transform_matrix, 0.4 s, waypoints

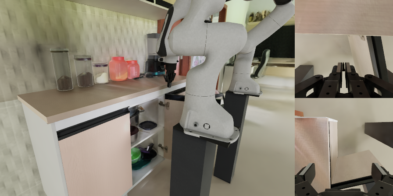R 329 -377 684, 2 1 -100, -100 0 -2, 85. L 353 46 380, 8 -5 -100, 3 -100 5, 5. Camera -226 955 603, 63 -73 -29, -76 -65 0
right matrix: 0.003 -1.000 0.015 0.329 -1.000 -0.003 0.007 -0.377 -0.007 -0.015 -1.000 0.684; gripper: 0.085
left matrix: 0.996 0.032 0.078 0.353 0.036 -0.998 -0.049 0.046 0.076 0.051 -0.996 0.380; gripper: 0.005

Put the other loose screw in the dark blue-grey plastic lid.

left matrix: 0.926 0.272 0.262 0.314 0.294 -0.954 -0.050 0.062 0.236 0.123 -0.964 0.240; gripper: 0.000
